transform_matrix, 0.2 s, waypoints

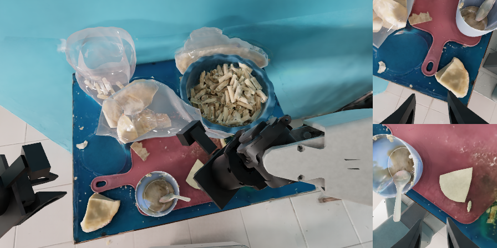R 362 9 126, 2 28 -96, 67 -72 -20, 28. L 357 291 154, 25 -42 -87, -86 -51 -1, 35. Camera 287 66 581, 40 -4 -91, -4 -100 3
right matrix: 0.746 0.666 0.018 0.362 0.635 -0.719 0.282 0.009 0.200 -0.199 -0.959 0.126; gripper: 0.028
left matrix: 0.438 -0.862 0.255 0.357 -0.751 -0.507 -0.423 0.291 0.494 -0.006 -0.870 0.154; gripper: 0.035

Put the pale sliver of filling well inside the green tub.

right matrix: 0.734 0.662 0.149 0.361 0.606 -0.738 0.296 -0.014 0.306 -0.127 -0.944 0.099
left matrix: 0.438 -0.862 0.254 0.357 -0.751 -0.507 -0.423 0.291 0.494 -0.006 -0.870 0.154; gripper: 0.036
